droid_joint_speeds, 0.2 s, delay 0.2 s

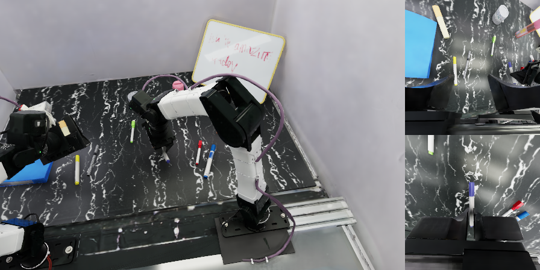R joints 44 104 71 -38 10 26, 285 -53 49, 36 9 -93, 29 -96 2, 11. L joints -21 52 35 -21 -9 -30, 267 212 134, 78 -14 -61, 9 -94 33, 88. Camera -304 -102 765, 66 -10 -75, -15 -99 0

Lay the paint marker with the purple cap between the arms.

[0.30, -0.24, -0.44, -0.01, 0.24, 0.61, 1.00, 0.00, 0.00, 0.00, 0.00, 0.00, 0.00, 0.00]
